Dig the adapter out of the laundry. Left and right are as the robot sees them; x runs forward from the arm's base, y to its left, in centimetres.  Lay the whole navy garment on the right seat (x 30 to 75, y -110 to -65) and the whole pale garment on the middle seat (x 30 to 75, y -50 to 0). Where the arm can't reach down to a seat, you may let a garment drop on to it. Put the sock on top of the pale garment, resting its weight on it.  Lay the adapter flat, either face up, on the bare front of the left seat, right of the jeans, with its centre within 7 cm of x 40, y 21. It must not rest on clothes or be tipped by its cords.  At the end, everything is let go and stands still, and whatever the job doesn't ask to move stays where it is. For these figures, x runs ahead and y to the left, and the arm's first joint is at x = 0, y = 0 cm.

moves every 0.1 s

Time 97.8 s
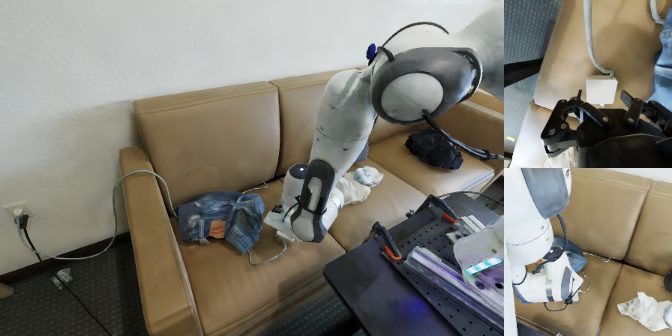C542 R545695378504600507417499555089e566527345

R500429500
R500420499
R501425496
R502432494498500498500
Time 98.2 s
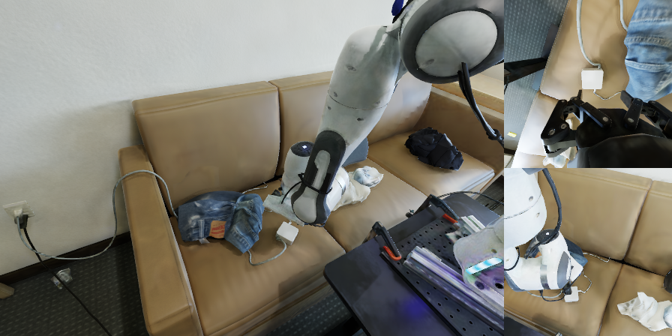C542 R542676380503600509417498555089e569511342

R504449493498500498500
R506464493498501497500
R508479495498501497500
R507489496
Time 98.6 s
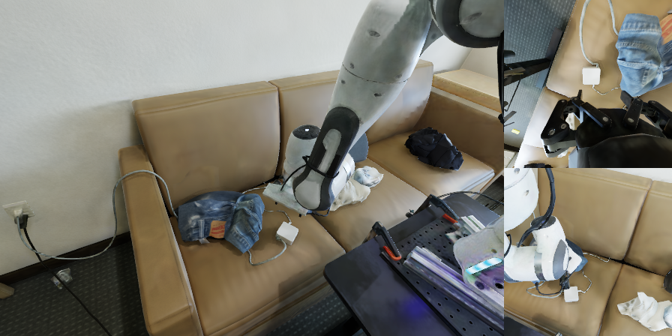C542 R542665379503600507417499555089e572501339

R506495497
R506498497
R505498498
R504498498
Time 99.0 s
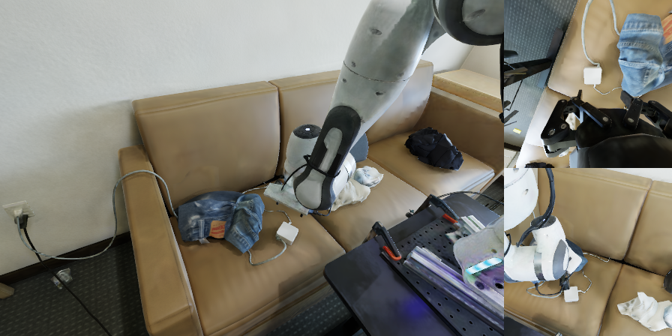C542 R543665379504600507417500555089e572500339

R503497498
R501497499
R500497499
hold
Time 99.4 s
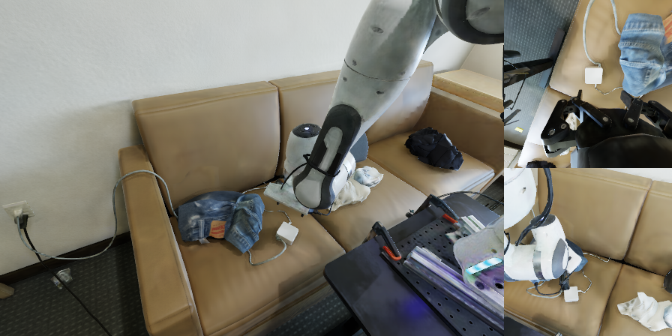C542 R543665379505600506417501556089e572500338

hold
hold
hold
hold
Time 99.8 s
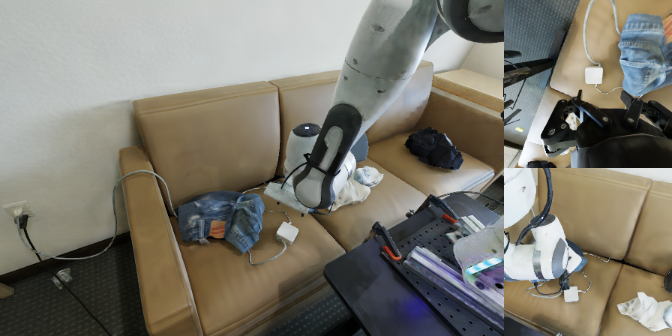C542 R543664378505600506417501556089e572499338

hold
hold
hold
hold
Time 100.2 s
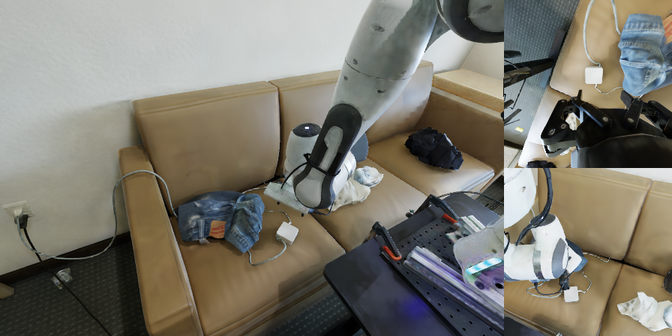C542 R543664378505600506417501556089e572499338

hold
hold
hold
hold
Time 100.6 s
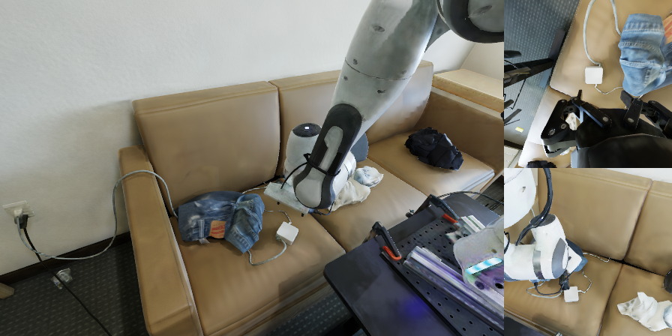C542 R543664378505600506417501556089e572499338

done
